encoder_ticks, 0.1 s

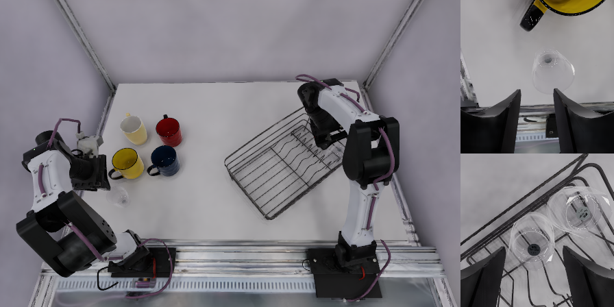R joints 11 122 101 -76 34 100, 393 -294 92, 1 -56 -83, -100 -5 2, 67. L joints 38 79 60 -59 13 35, 202 439 121, 30 -6 -95, 3 -100 7, 37. Camera -113 13 858, 50 3 -86, 1 -100 -3
2169,3432,3193,1182,2437,3190,67,2480,2942,2726,1376,2198,2442,37

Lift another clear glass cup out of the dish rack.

2169,3432,3193,1182,2437,3190,66,2481,2943,2724,1381,2194,2444,36
